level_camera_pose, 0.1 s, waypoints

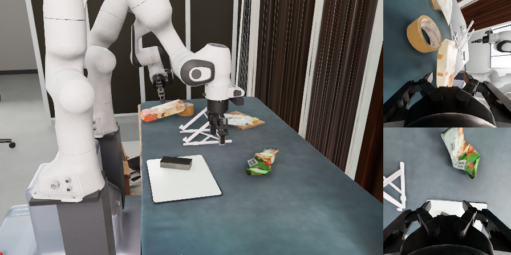R 90 477 1104, 2 100 3, 27 2 -96, 85. L -158 501 1699, 20 46 -87, -8 -87 -48, 85. Camera 591, 0 37 93, 100 1 0
R522619526502600503527502404085 L461625675520546413492413452085

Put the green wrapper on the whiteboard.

R539617524500600502536502407085 L465626676524540412486411456085
